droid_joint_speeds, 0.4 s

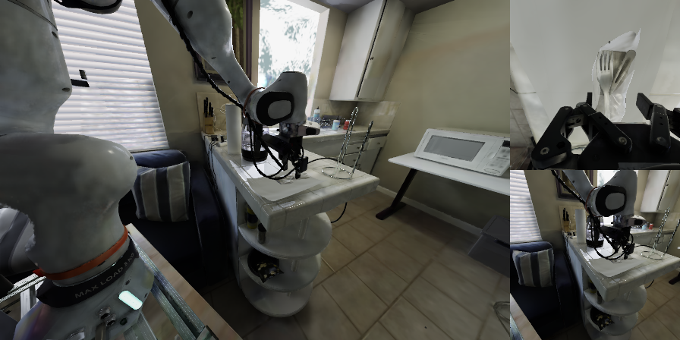R joints 35 10 -56 -130 18 146 -7, 549 -196 31, 20 -3 -98, 43 90 6, 71. Camera 26 -373 288, 75 51 -42, 57 -82 3

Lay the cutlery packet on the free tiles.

[0.00, 0.01, 0.00, 0.01, 0.00, -0.02, 0.01, 0.82]
